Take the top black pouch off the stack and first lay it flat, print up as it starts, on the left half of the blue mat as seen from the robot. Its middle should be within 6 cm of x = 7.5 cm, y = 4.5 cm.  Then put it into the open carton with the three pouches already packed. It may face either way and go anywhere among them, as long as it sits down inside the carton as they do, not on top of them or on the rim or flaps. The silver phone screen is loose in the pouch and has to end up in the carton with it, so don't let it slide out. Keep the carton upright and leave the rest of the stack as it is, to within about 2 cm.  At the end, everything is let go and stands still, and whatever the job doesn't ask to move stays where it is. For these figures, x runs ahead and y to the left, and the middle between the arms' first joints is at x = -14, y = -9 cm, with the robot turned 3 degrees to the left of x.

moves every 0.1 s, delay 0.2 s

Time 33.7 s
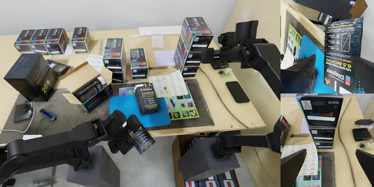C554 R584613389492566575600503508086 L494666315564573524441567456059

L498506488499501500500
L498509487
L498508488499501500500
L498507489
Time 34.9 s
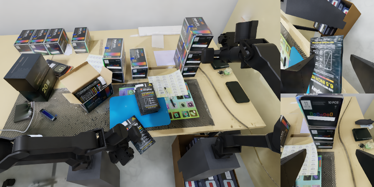C554 R584613389492566575600503508086 L495675306565574517438565456059

L507500505500495500500
L506500505500495500500
L506500505500496500500
L505499505500497500500
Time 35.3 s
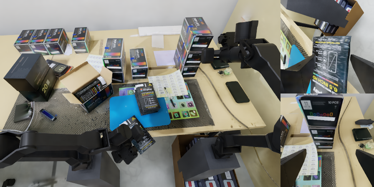C554 R584613389492566575600503508086 L498675308564574521441565452059

L505500504500497500500
L504500503500497500500
L504500503500497500500
L503500503
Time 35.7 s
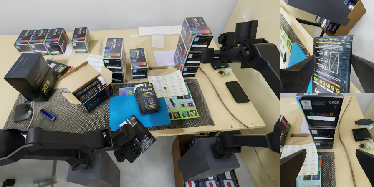C554 R584613389492566575600503508086 L500675309563573525444565450059

L503499503500497500500
L504500503
L504500503500497500500
L504500503
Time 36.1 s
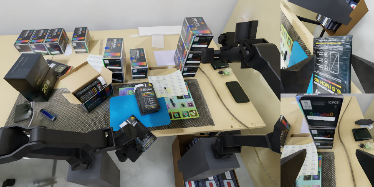C554 R584613389492566575600503508086 L501675310562574527445565448059

L504499503500497500500
L504500503500497500500
L503500503500497500500
L503500503500497500500
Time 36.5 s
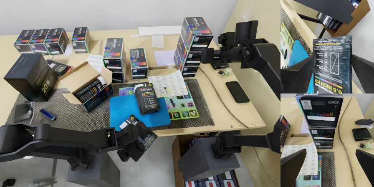C554 R584613389492566575600503508086 L503675311561574528446565446059

L502500502
L501499502
L500500500
hold
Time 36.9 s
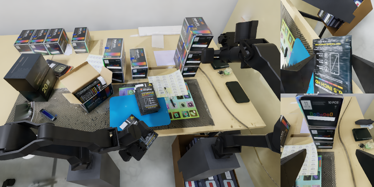C554 R584613389492566575600503508086 L504674312560574531448565445059

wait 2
L500505503504498496495
L500508506509496491495
L500511508511496490490
L500510508511496490500
L499506505507497494500
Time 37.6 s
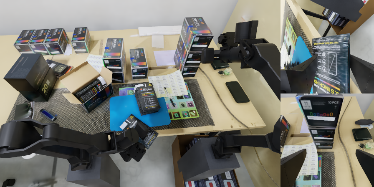C554 R584613389492566575600503508086 L504677314564567538455573449051

L499502501503499498500
L499503499500500501494
L500496498501500500490
L499490498501500499490
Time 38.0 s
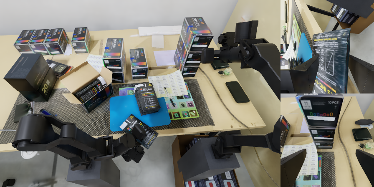C554 R584613389492566575600503508086 L504679315567559545461580454046

L499488499502500498494
L499490500502500498495
L500489500502500498490
L501488501502500498494
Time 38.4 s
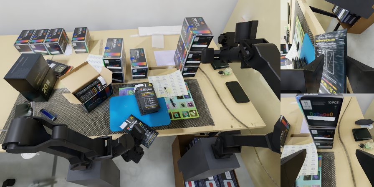C554 R584613389492566575600503508086 L503676315568557546463581455029

L502488502503500498490
L502488503503500498500
L503489503503500498492
L503490503503500498494
